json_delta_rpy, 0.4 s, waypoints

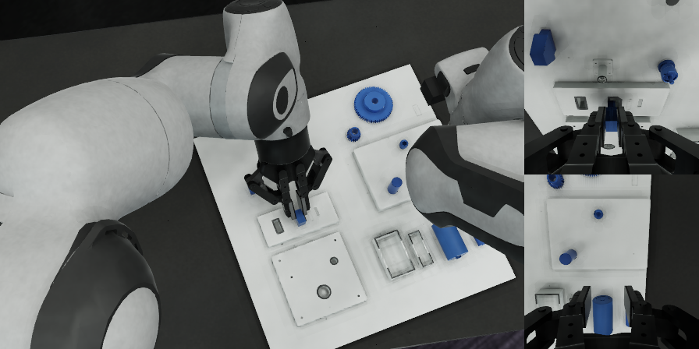R 411 -288 133, 0 0 -100, 18 -98 0, 32. L 419 -73 49, -54 -9 -84, 18 -98 -1, 11. Camera 157 26 1007, 31 -6 -95, -18 -98 0

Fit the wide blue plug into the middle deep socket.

{"right": {"position": {"x": -0.4, "y": 0.6, "z": -0.7}, "rotation": {"roll": 0.1, "pitch": 0.0, "yaw": -0.2}, "grip": 0.37}, "left": {"position": {"x": 3.8, "y": -3.0, "z": -3.1}, "rotation": {"roll": -0.5, "pitch": -0.1, "yaw": 0.6}, "grip": 0.01}}
